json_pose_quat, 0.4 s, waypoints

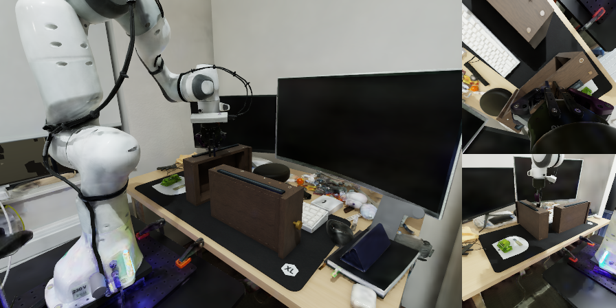R 470 101 208, 0 0 -100, -65 76 0, 16. Camera -164 -589 488, 70 65 -29, 67 -74 -3
{"arm": {"position": [0.470, 0.101, 0.208], "rotation": [0.002, -0.348, 0.938, -0.001], "gripper": 0.016}}

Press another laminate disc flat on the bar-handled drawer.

{"arm": {"position": [0.469, 0.100, 0.213], "rotation": [0.002, -0.349, 0.937, -0.002], "gripper": 0.022}}
